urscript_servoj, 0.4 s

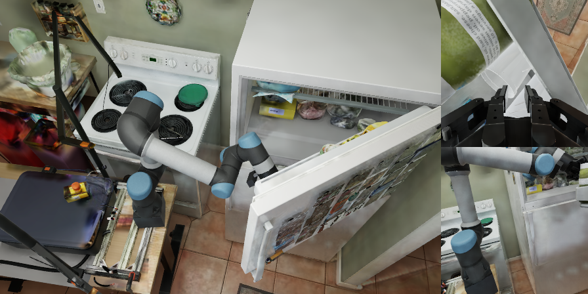R joints -202 -85 103 -156 -113 153, 611 -209 386, 48 -62 -62, 27 78 -57, 24. Camera 326 -713 1481, 4 58 -81, 100 -6 0
servoj([-3.5277, -1.4819, 1.8022, -2.7199, -1.9751, 2.6782])
rq_move(182)

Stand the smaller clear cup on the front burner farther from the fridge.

servoj([-3.5233, -1.4795, 1.8015, -2.7203, -1.9782, 2.6814])
rq_move(236)
